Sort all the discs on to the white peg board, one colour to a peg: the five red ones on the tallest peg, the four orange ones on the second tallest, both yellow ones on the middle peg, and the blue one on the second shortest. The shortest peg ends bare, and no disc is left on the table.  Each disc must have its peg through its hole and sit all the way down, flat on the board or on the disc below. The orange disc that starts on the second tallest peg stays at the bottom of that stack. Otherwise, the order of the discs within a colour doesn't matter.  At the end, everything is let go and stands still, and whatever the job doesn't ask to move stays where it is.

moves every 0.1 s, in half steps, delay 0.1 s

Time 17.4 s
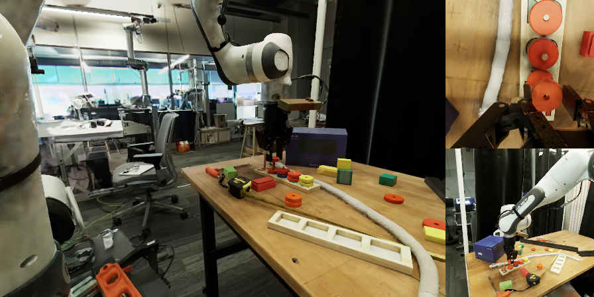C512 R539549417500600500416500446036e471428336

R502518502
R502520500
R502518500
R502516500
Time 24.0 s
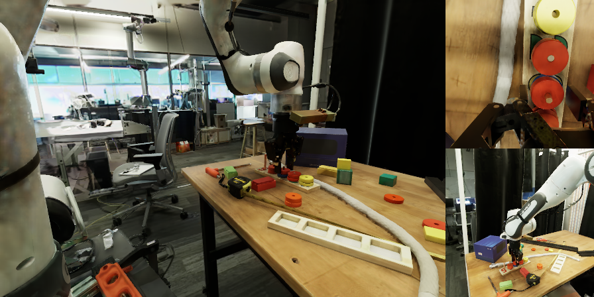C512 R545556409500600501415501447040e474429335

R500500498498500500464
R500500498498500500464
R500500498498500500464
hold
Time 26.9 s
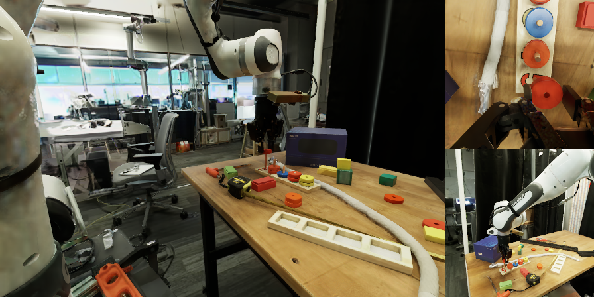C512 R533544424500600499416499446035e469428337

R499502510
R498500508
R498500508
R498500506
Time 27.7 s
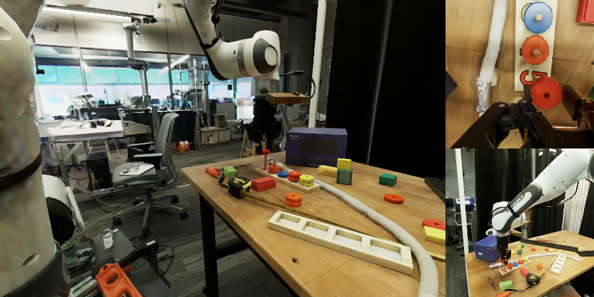C512 R533544425500600499415500447035e469428338

hold
hold
hold
hold
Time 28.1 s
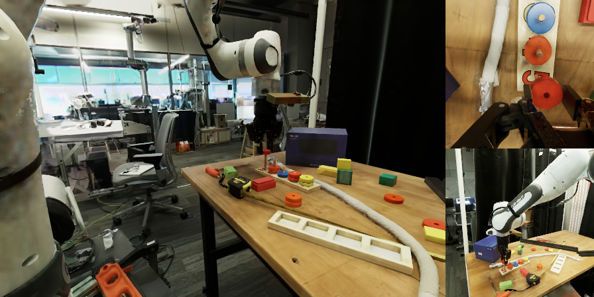C512 R533544426500600500415500447035e470428338

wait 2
R502502502
R506506506
R506506506
R506504506
R506502506
R504500506
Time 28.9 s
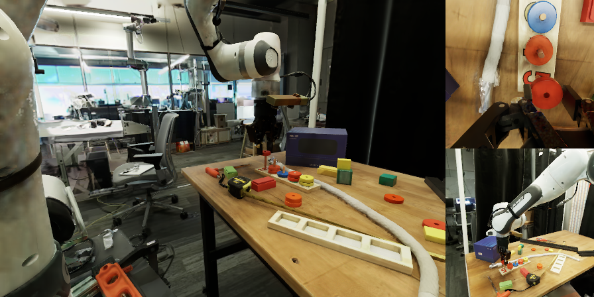C512 R533545426500600500415500447035e470428338

R504500504
hold
hold
hold
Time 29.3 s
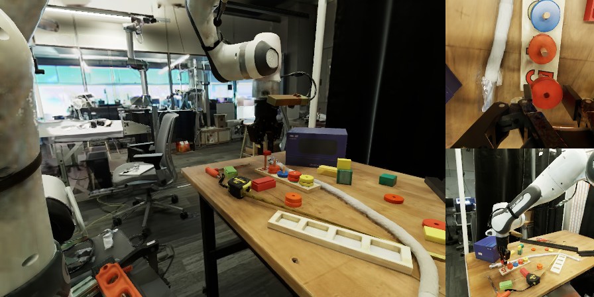C512 R534545427501600500415501447035e470429339

R500502498
hold
hold
hold
hold
R500502498
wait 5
R500502498
hold
R500508500
R500512500
R500518500
R500520502
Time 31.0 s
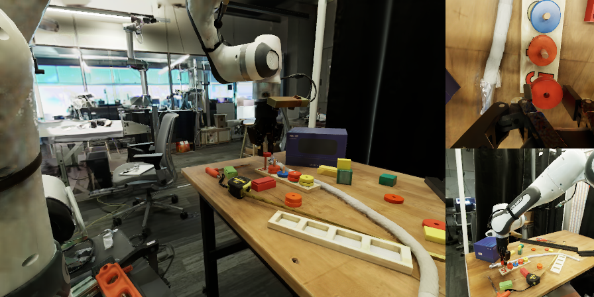C512 R534547426500600499415500447035e471430339

R502520502
R502520504
R502520506
R504518506
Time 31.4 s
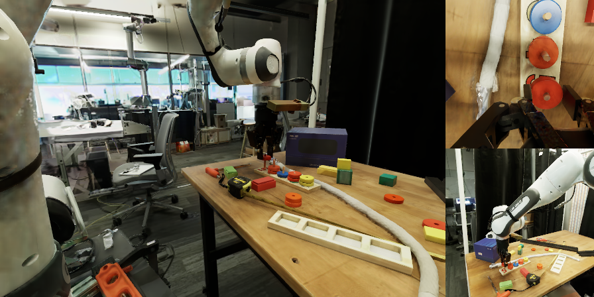C512 R533550426499600498415499447035e471431340

R502518506
R502520504
R502518504
R502520504
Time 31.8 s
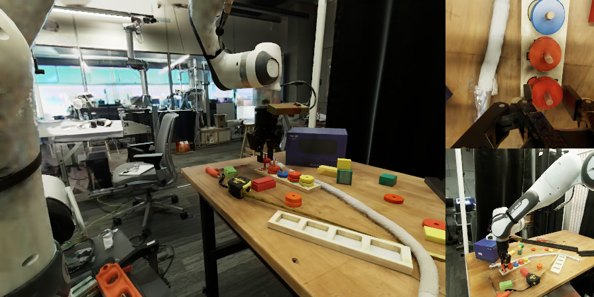C512 R534552426499600498415499447035e472431341

R502520504
R502518502
R502520502
R500520502
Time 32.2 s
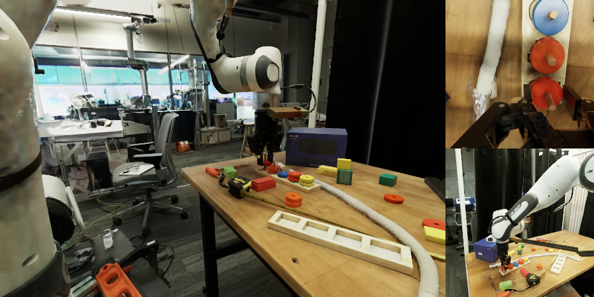C512 R534555426499600498415498447035e473432342

R500518502
R500518500
R498516498
R498512498
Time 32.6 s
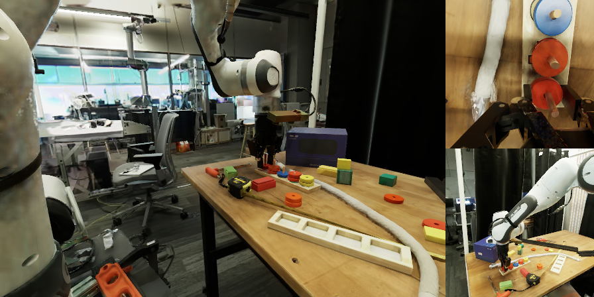C512 R534557426499600498415498447035e473433343

R498508498
R498504498
R498504498
R498504496
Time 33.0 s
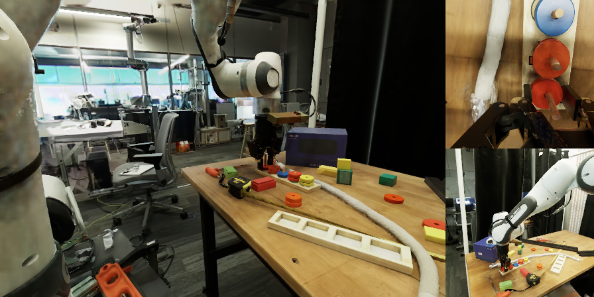C512 R534558427500600499415499447035e474434343

R496502494
R496502494
R496502494
R496502494
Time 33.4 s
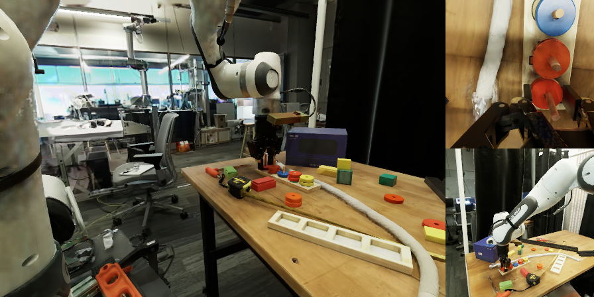C512 R534558427501600500415501447035e473433343

R496502494
R496502494
R496502494
R496502494
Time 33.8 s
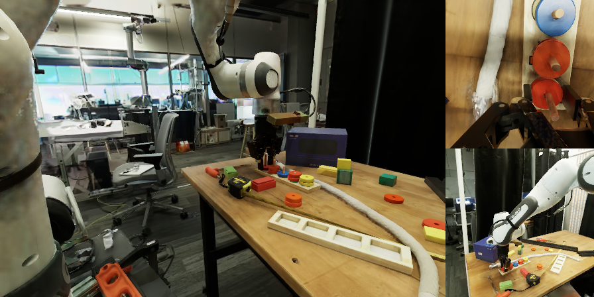C512 R534558427501600500415501447035e473433342

R496502494500500502521
R496502494500500502521
R496502494500500502521
R500498500500500502514
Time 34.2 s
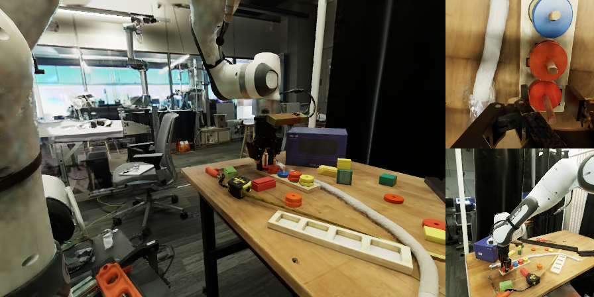C512 R533559425500600500415500447050e473433342

R504494506502500500506
R506492508
R504492508
R504492508
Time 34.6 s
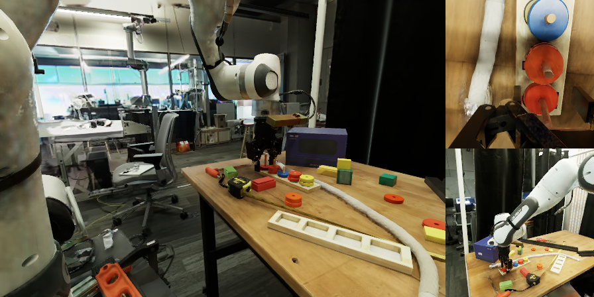C512 R533559425500600499415500447056e473433342

R503492510
R500492508
R500494508
R500496506
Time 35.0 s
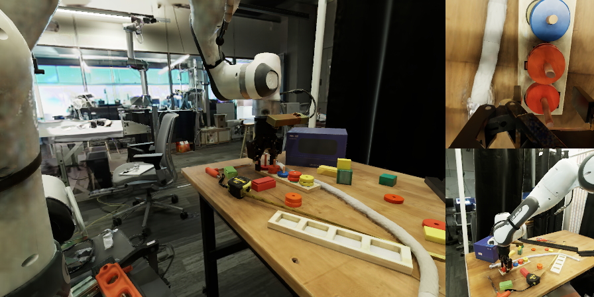C512 R534559425501600500415501447056e473433342

R498486504
R496476500
R509460479
R520448459
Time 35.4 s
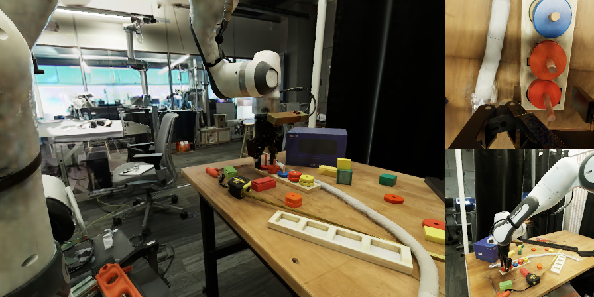C512 R534556426502600501415502447056e473432341

R532456432
R539470412496500504500
R536484404494500506500
R534498400494500506500
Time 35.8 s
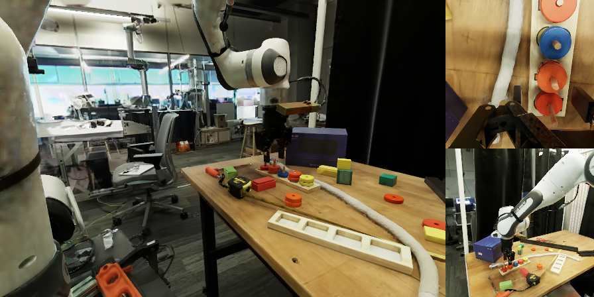C512 R541550420503600502415503448056e473429337

R531506406496498506500
R523508416496498504500
R514508435
R507514449
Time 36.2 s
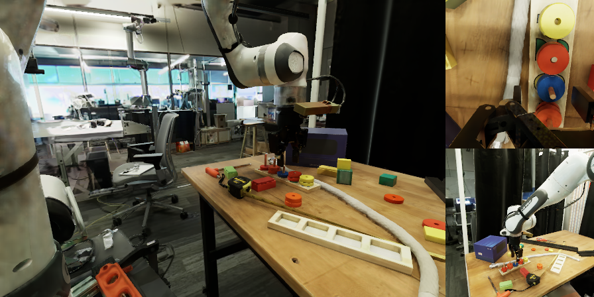C512 R549551407501600500415501448056e475428333

R504520462
R502524468
R502524472
R505524476
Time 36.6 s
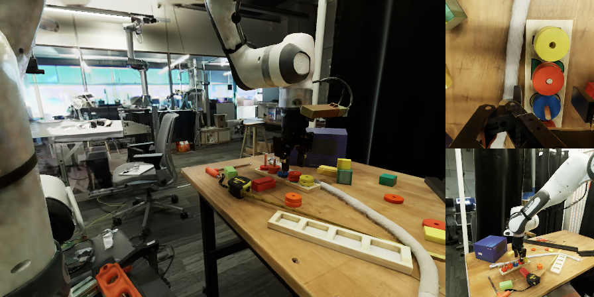C512 R550553403501600500415500448056e475428332

R503520482
R501522488
R500524492
R500530494
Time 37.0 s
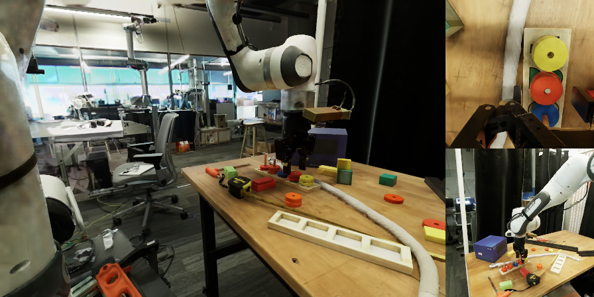C512 R550554401501600500415500448056e476428331

R500532496
R500528496
R502522496
R502518496
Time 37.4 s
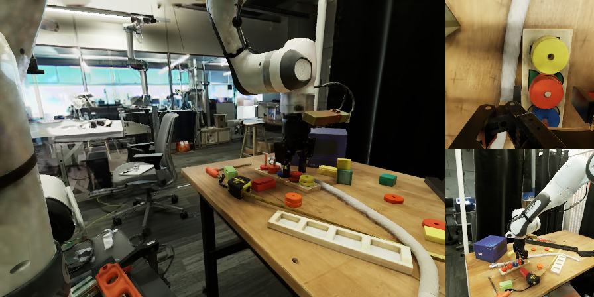C512 R550556401501600500415500448056e476428332

R502516496
R502514496
R502514496
R500510498
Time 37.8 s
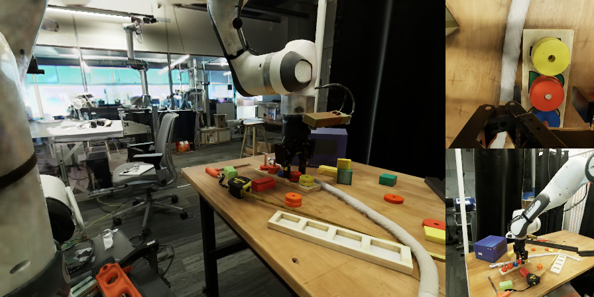C512 R550558400500600500415500447056e476428332

R500506500
hold
hold
hold
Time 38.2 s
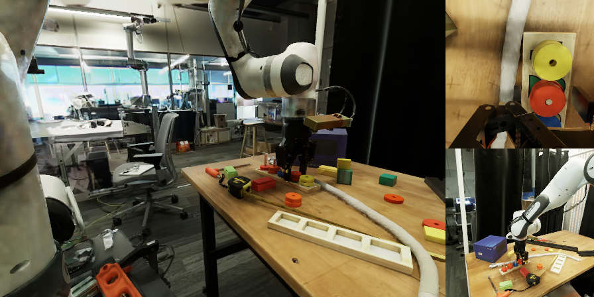C512 R550559400500600500415500447056e477429332

hold
hold
hold
hold
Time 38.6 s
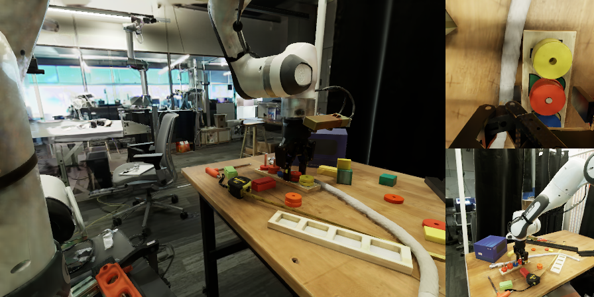C512 R550559400500600500415500447056e477429333

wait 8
R500498500500500500460
R500498500500500500460
R500498500500500500460
R500498500500500500460
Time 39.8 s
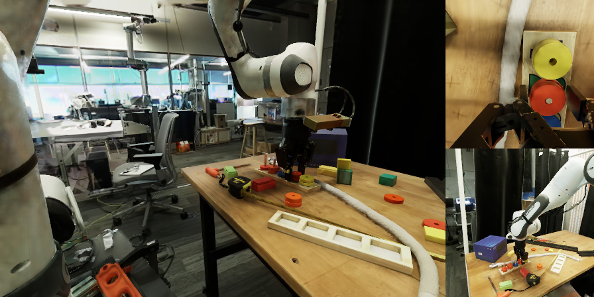C512 R550559400500600500415500447037e477429333

R500498500500500500463
R500498500500500500463
R500498500500500500463
hold
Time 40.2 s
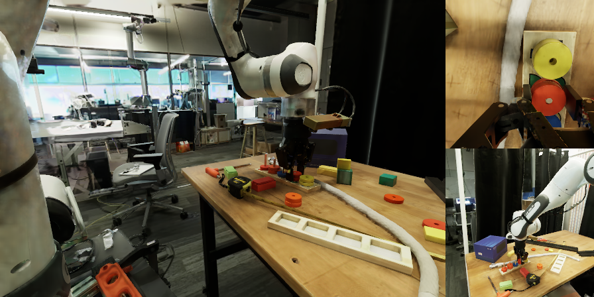C512 R550558401500600500415500447037e477429332

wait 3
R496484496
R494470494
R492450494
R490434493
R473424516
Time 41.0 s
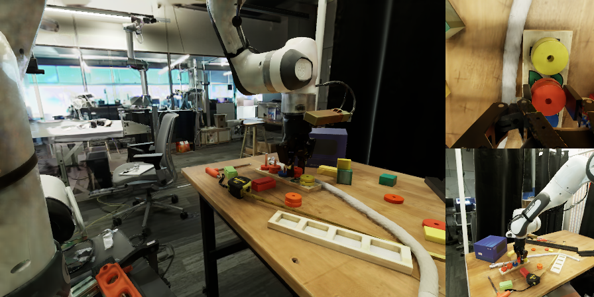C512 R551553401502600501415502447037e475427331

R456418539
R442440564
R434464578
R438486578496502504490
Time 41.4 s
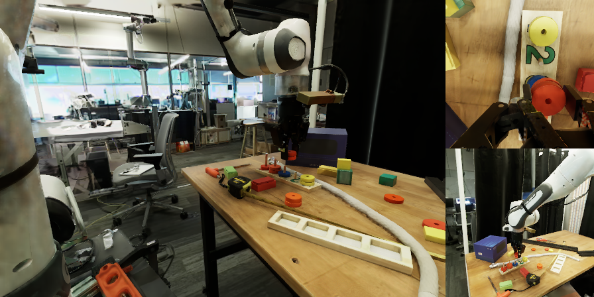C512 R545542409502600502416503446037e470424330

R455500557494504504490
R467506548494504504490
R476512541494504504490
R480516539494504502490
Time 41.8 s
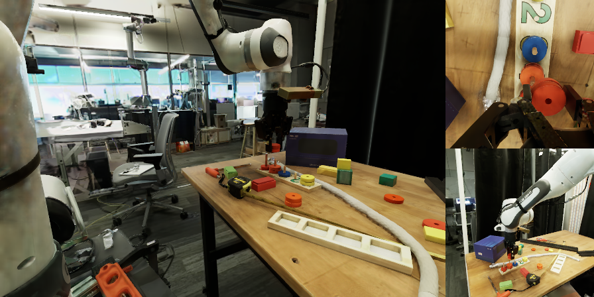C512 R538540418501600503416502446036e468424332

R482516537494504502490
R484516533494504502490
R490514527494504502490
R493514518494504502490
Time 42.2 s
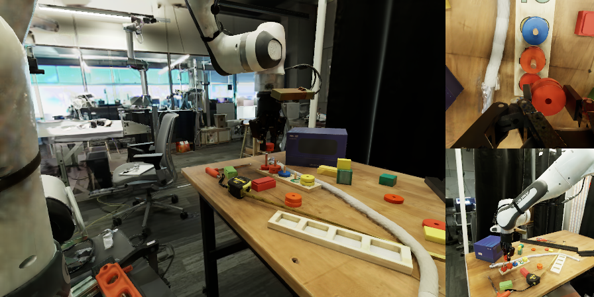C512 R534541423501600503416502446037e468425334

R497518514494504502490
R497522512492502502490
R497526512492502502490
R495526512494502500490
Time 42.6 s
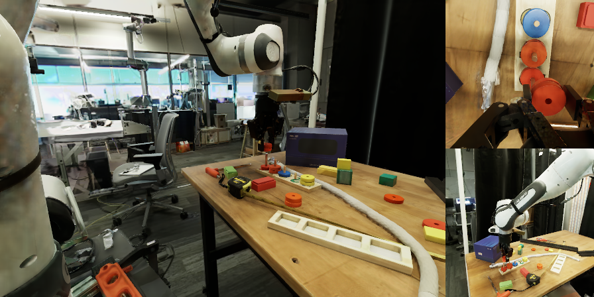C512 R533542424500600503416502446037e469426335

R499522510494504500490
R500518508494504500490
R504514506494504500490
R504512506
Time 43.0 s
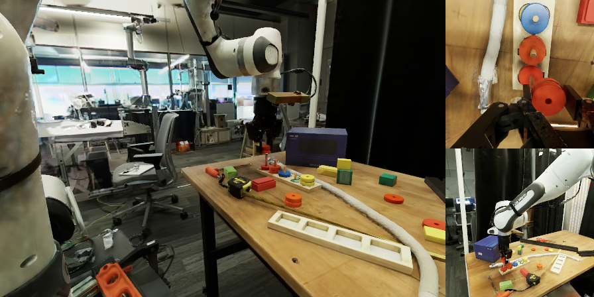C512 R533543425500600502416501446037e469427336

R504512504
R504514504494502500490
R504512502
R504510502
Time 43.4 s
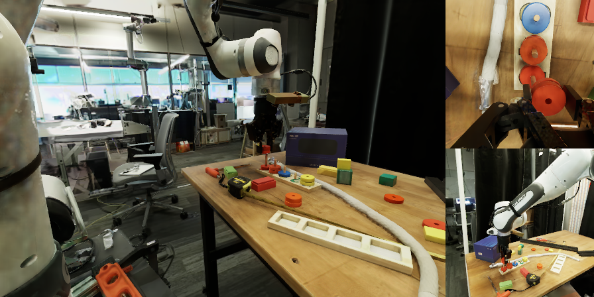C512 R533544425500600501415500447037e470427337

R504504500
hold
R502496498
R500496498
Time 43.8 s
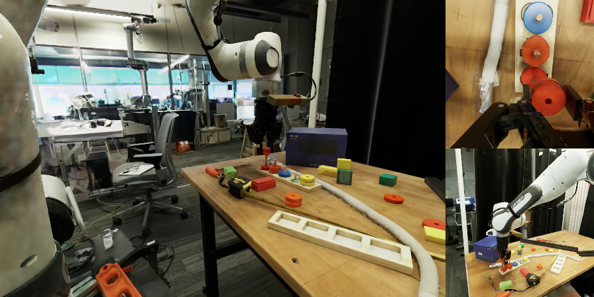C512 R533545426500600500415500447037e471429338

R498498498
R498498496
R498498496
R498498496
R498498496
R498498496
R498500496
R498500496
R498500496
R498498496
R498500496
R498500496
R498498496
R498498498
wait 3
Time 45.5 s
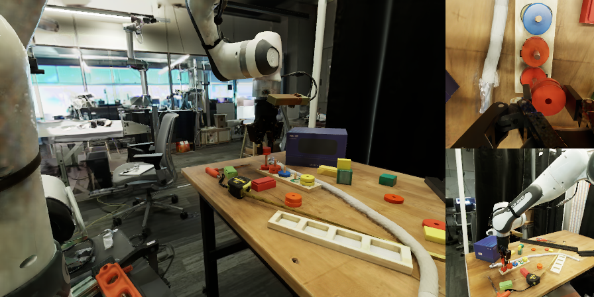C512 R533545425500600500415500447037e471428337

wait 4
R504504506
R509506510
R511508511
R511508511
R511508511
R511508511
R511508511
R511510511
R511508511
R509508512
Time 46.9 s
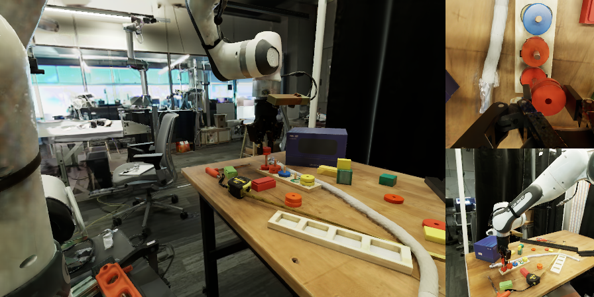C512 R534545426500600500415500447037e471429338

R506506508
R504502506
R502500502
hold
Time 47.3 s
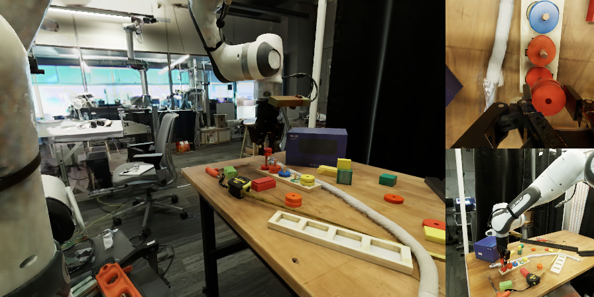C512 R535546427500600500415500447037e472430339

hold
R498500498
hold
hold
R498502498
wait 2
R498502498
R498504498
R498506498
R498508498
R498508498
R498508498
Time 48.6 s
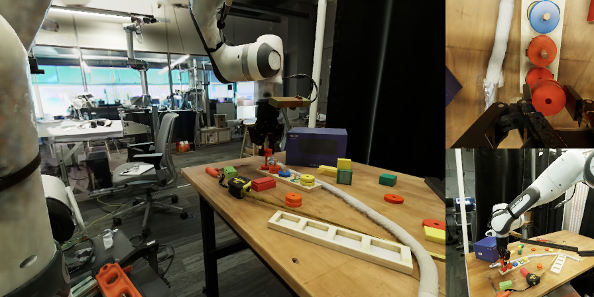C512 R535547427499600500415499447037e472430339

R500508500
R500508500
R500510500
R500510500
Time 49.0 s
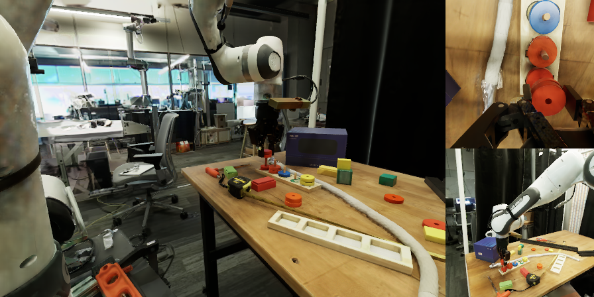C512 R534548427499600499415499447037e472430339

R500510500
R500512500
R500514502
R502516502
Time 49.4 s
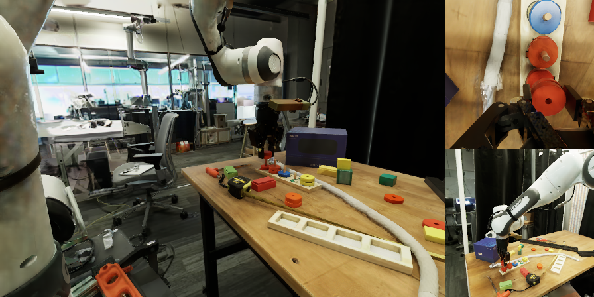C512 R534549427499600499415499447037e473431340

R500518502
R500520502
R500516500
R500516500
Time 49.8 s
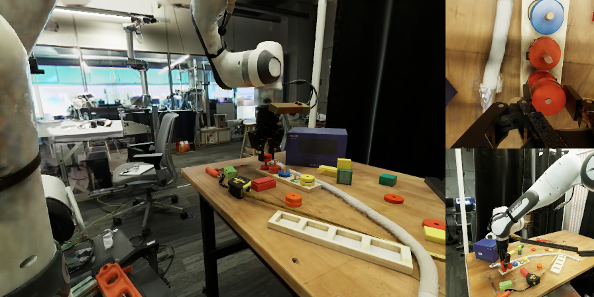C512 R535551427499600499415499447037e473432340

R500516500
R500514500
R500516500
R500518500
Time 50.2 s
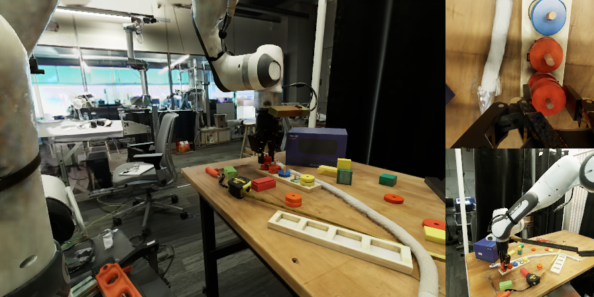C512 R534553427499600499415499447037e474432341

R500514500
R500512498
R498510496
R498508496
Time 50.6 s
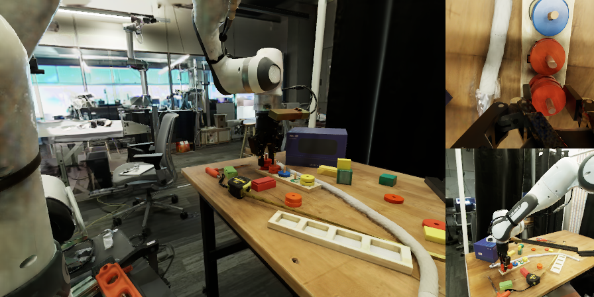C512 R534556427499600499415499447037e474433342

R500506498
hold
hold
hold
R500502498502502498519
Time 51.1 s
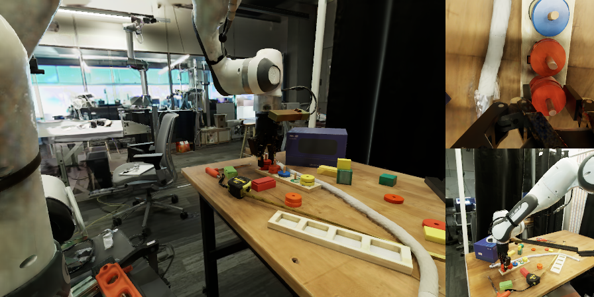C512 R534556427499600499416499447037e474433342

R500502498502502498519
R498502496500502498519
R498500496500502500513
R500496498500502500505
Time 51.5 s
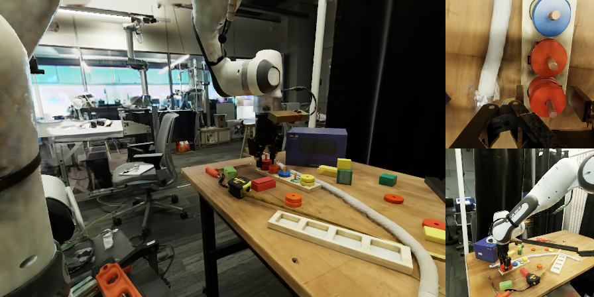C512 R534557427500600500416500446056e474433342

R500494500
R500494500
R500494500
R500494498
R500494500
R500496500
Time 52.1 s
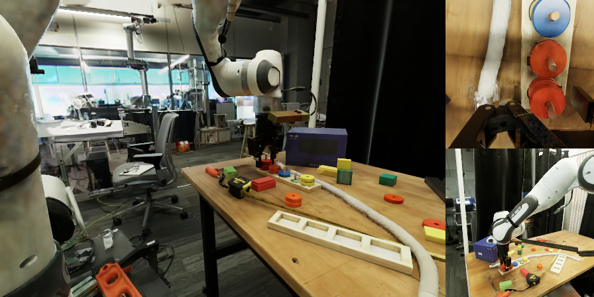C512 R534557427500600500415500447056e474433342

R498496498
R496486496
R496474494
R508456473
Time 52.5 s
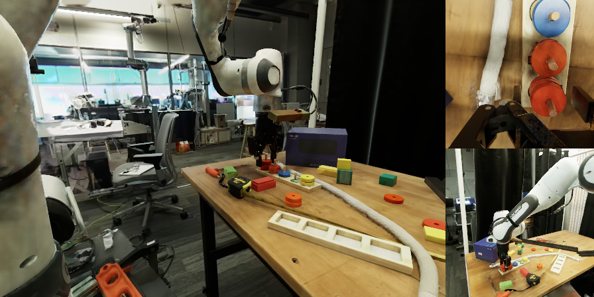C512 R535555427500600501415501447056e474432341

R521442453
R534456426498498502500
R541476413496496502500
R537496414496494504500
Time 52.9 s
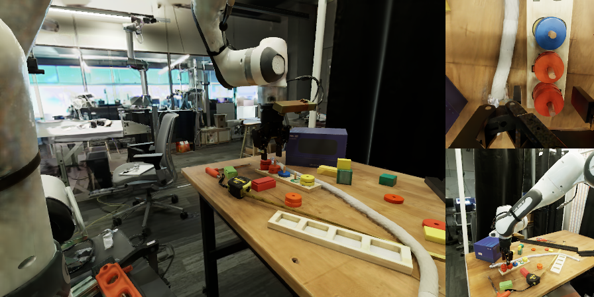C512 R541548421502600501414503449056e473429337

R522506433496492504500
R511522453498492504500
R502530472500492504500
R501534482500492504500
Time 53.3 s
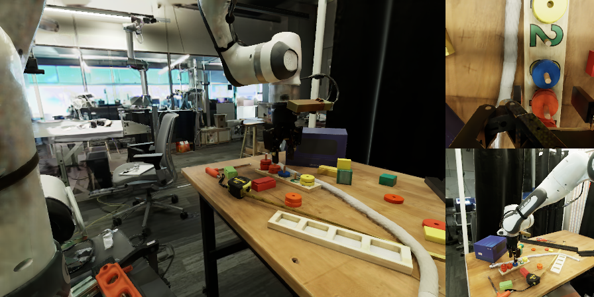C512 R545550411501600499414501449056e474428334

R503534490502492502500
R506532494502494502500
R508528498502494502500
R506530502502494502500
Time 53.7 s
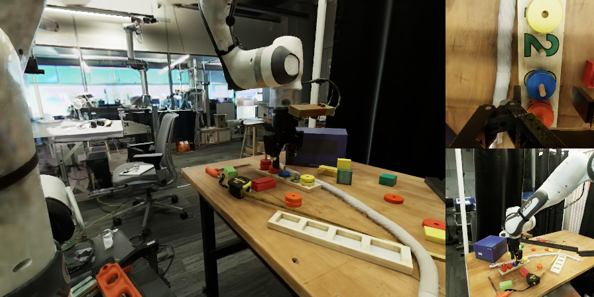C512 R544553409501600499414500448056e474428333

R506530506502494502500
R506534508502494502500
R506534508502494502500
R506530508502494502500
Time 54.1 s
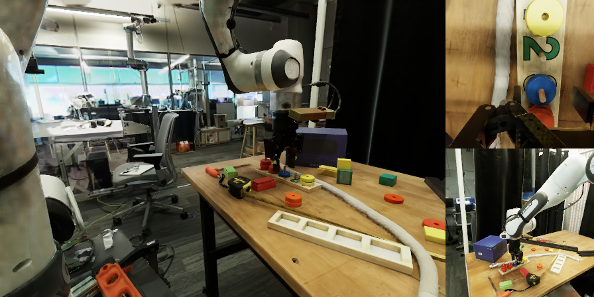C512 R544555409501600499414500448056e475429334

R506524508502494502500
R506518508502494502500
R506514508502494502500
R506514508504494502500
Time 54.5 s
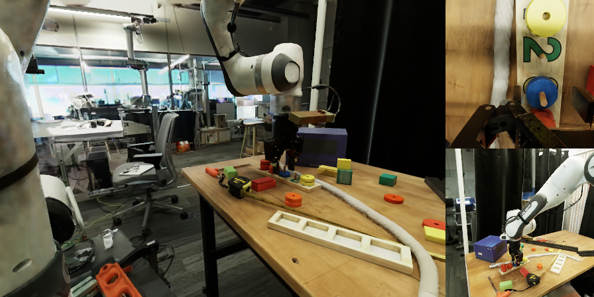C512 R544557409500600499415500448056e476429335

R506512508
R504510508
R502506506
R502500508
